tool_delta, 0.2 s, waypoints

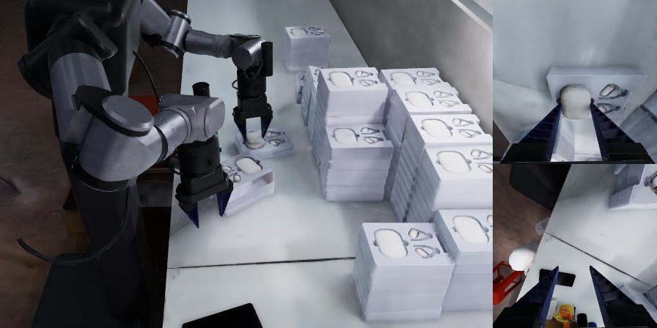R -90 784 783, 1 100 1, 82 -1 57, 63. L 22 886 1252, 3 99 -11, 96 0 28, 57. Camera 935, 0 62 78, 100 0 0

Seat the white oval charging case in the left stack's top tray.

R500500500500500500501 L501499505500500500460
